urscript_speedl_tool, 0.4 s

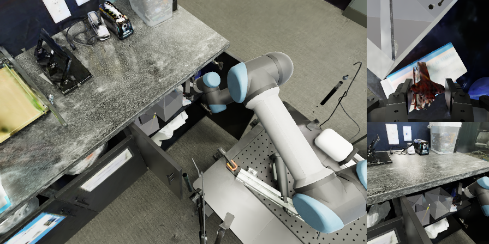R 18 1140 766, -42 85 33, 4 -34 94, 35. Camera 1231, 0 89 45, 100 0 0

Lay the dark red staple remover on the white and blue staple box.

speedl(in_tool([-0.001, 0.000, 0.003, 0.00, 0.00, 0.00]), a=5)
rq_move(254)
